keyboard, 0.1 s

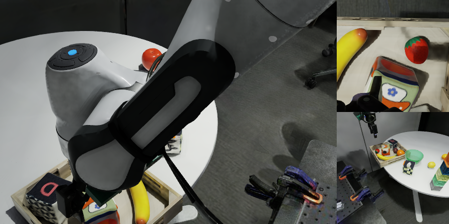R -133 643 452, 0 100 0, -69 0 -73, 88. Camera 830, 0 66 75, 100 0 0

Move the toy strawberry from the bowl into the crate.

esc
